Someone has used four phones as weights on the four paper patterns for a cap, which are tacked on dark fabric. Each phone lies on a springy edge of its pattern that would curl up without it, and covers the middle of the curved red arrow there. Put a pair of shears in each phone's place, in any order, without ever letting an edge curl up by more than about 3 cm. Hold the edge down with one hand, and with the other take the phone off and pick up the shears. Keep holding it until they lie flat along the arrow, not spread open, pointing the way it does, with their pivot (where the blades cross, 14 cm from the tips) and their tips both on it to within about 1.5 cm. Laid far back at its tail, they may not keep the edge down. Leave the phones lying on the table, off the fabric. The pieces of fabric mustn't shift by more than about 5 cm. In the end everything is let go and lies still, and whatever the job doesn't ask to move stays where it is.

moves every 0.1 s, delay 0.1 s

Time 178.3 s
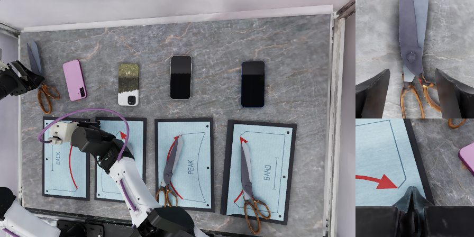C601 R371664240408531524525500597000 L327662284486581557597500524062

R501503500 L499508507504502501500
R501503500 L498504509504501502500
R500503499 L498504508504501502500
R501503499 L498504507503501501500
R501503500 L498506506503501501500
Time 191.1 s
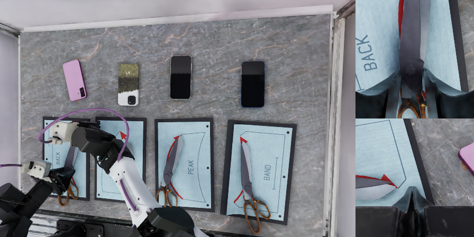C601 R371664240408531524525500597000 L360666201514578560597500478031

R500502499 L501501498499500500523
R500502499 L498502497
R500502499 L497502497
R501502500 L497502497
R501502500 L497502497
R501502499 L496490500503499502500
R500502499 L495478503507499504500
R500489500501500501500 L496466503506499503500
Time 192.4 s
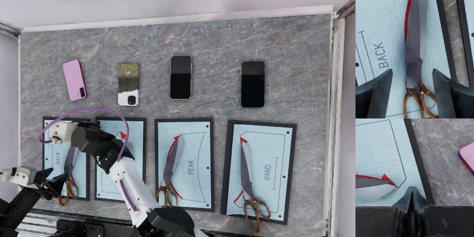C601 R372664240408532524525500597000 L360651202514574566597502477055

R496428503508500510500 L501473491491499498500
R494428505509500511500 L501487490493499499500
R493428506510500512500 L501498491494499499500
R492428507511500513500 L500499494496499500500
R492428507511500513500 L499496498
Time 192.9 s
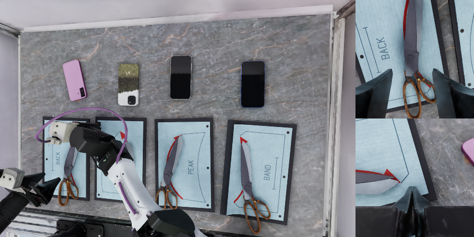C601 R373664239410536523525502597000 L361644201515578560597499477055

R492428507511500513500 L498495500
R492429507511500513500 L498494502
R493420506511500514500 L498494503
R494429506510500513500 L499496503
R496433505509500511500
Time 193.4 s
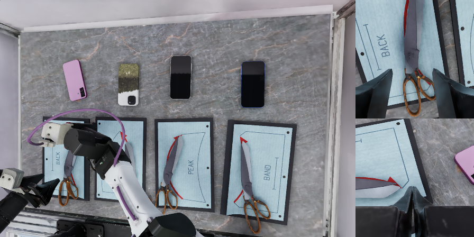C601 R373655240408532524525500597000 L361643200514579559597499478055

R505452498505500506540 L500500500501500500514
R512468492502500501540 L500500500501500500514
R516476488500500499535 L500500500501500500510
R511477492
R508480494501500501540 L501500500501500500514
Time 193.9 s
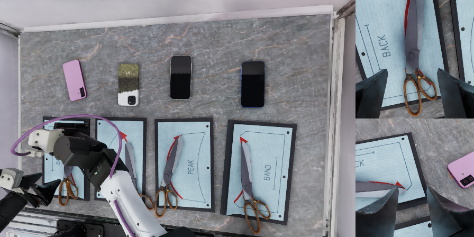C601 R376643237408530524525499597040 L360643200514579559597499478068

R508485496501500501540 L501500500501500500514
R508490495500500500532 L501500500500500500511
R508489495500500500505
R507485496500500501500
R507484497 L500502500
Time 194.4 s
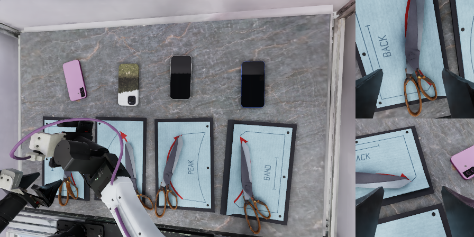C601 R379643234409534523525501597082 L360642200514579560597500478082

R506483497501500502500
R505484499
R503485501
R501486502501500503500
R500487503501500503500
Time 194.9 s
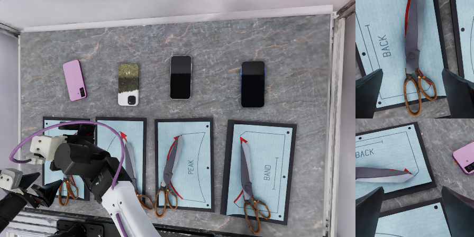C601 R382642232409536523525502597082 L360642200514579560598499478082

R500487503502500503500
R499486504502500504500
R499485504502500504500
R499485504502500504500
R499486504502500504500
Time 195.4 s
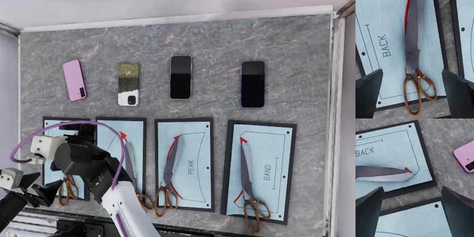C601 R382642232410537522525502597082 L360643200514579560598499478082

R498488504502500503500
R498491503502500503500
R498496501
R498497500
hold
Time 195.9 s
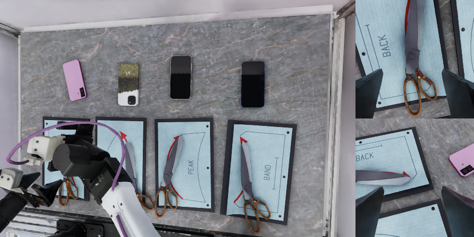C601 R382638233409533524525500597082 L360643200514579560598499478082

hold
hold
hold
hold
hold
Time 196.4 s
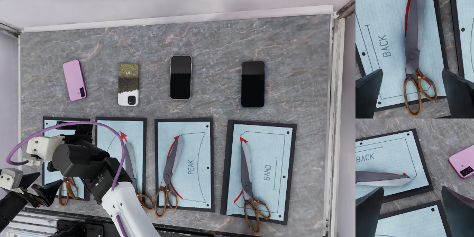C601 R381638233408533523525500597082 L360643200514579560598499478082

hold
hold
hold
hold
hold
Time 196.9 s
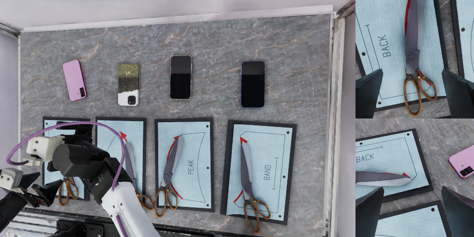C601 R381638233408533523525500597082 L360643200514579560598499478082

hold
hold
hold
hold
hold
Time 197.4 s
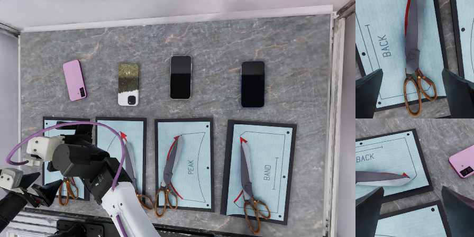C601 R381638233408533523525500597082 L360643200514579560598499478082

done
